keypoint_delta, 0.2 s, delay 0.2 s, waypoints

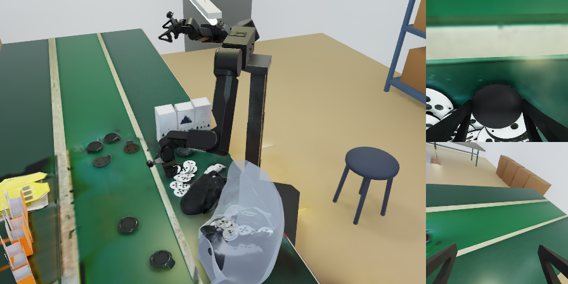R -281 675 2070, -93 29 23, 14 -30 94, 99. L -214 1185 1465, 6 100 8, -34 -5 94, 61. Base. Camera 1205, 0 56 83, 100 0 0

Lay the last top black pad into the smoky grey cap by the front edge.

R500500500501498504499501496 L503490501502500497499500505 B499500501
